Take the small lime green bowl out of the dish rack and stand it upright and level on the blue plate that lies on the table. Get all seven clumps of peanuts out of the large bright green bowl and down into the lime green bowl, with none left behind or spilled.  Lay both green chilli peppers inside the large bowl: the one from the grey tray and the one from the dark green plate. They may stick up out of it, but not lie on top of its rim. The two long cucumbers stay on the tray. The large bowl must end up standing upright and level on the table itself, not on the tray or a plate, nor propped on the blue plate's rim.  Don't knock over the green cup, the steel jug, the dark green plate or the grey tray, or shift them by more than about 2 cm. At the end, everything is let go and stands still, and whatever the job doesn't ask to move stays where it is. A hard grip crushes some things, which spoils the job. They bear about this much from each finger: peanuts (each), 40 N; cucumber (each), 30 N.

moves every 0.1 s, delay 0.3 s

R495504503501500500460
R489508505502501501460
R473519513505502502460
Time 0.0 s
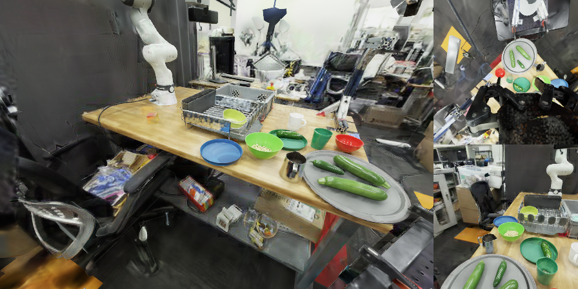C533 R623491374518598495406516471088e643428262

R457528520507504503460
R440540527509505504470
R431547531510506504480
R426551534511507505490
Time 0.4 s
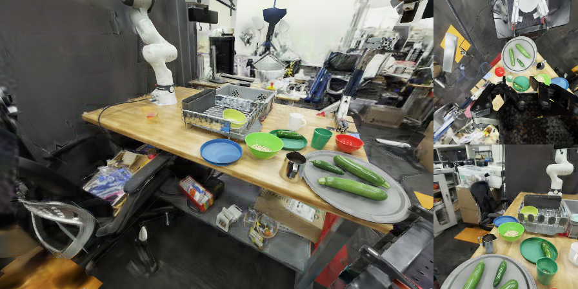C533 R619494377517599499405516472055e642428263

R425552535511508505500
R426551536512508506500
R427550536512508505500
R428549537512507505500
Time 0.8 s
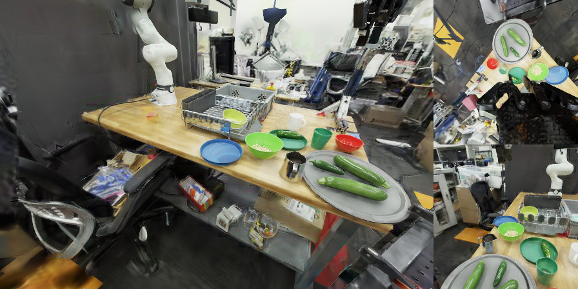C533 R598508386513599509403515479035e638429270

R429549538512507504500
R428548540513507504500
R427547542513507504500
R425547544513507504500
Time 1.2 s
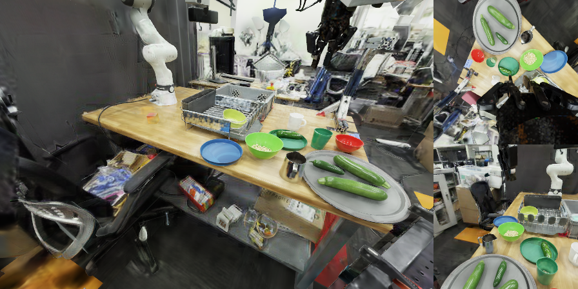C533 R576524395508598520401511487035e630431282

R424548545512507504500
R423548546512507505500
R422548548513507505500
R422548549513508505500
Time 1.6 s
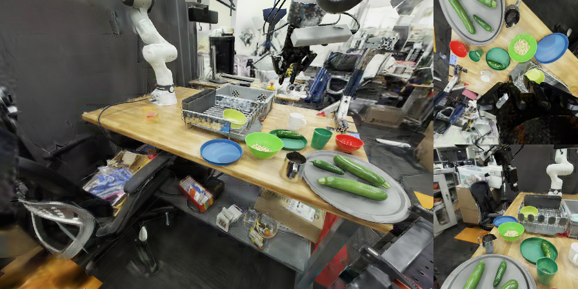C533 R556539405506595532400508495035e620437294

R422549550514508504500
R424547550514507504500
R425545549514506504500
R435538545513505503500
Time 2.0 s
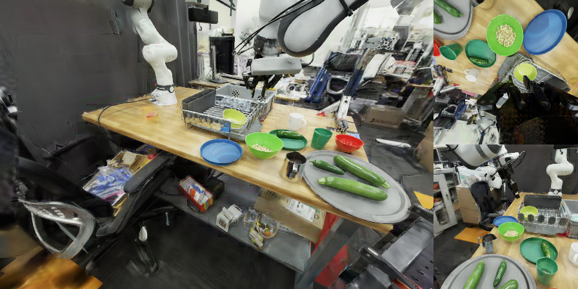C533 R535553414504591542400503502035e607449307

R443531542512505503500
R457520535510504502500
R468512529508503502500
R480503522506502501500
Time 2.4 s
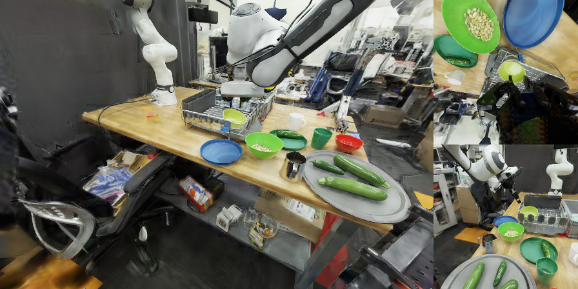C533 R516567423503587550400499508035e594464314

R489498517505501500500
R494495513504501499500
R497494510504501499500
R497495508503501499500
